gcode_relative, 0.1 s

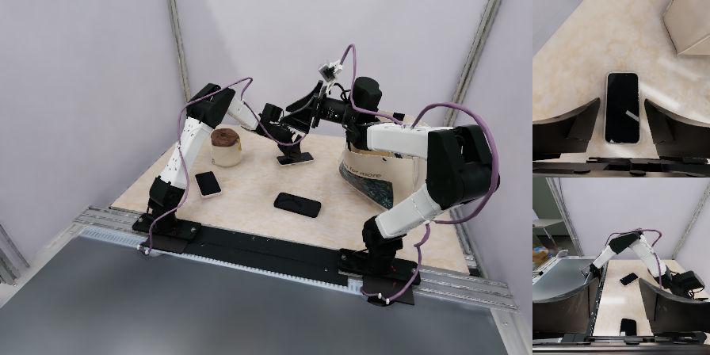R 180 -19 346, 0 99 16, 100 0 -2, 78. L 502 -7 45, 44 -75 -49, -86 -51 1, 86. Camera -570 -147 668, 79 20 -57, 24 -97 0

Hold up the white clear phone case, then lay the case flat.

T1 G91 G1 X0.0 Y0.0 Z0.0 A0.0 B0.0 C0.0 S77.3
T2 G91 G1 X-0.4 Y-0.7 Z-1.3 A-0.1 B0.1 C-0.4 S86.4
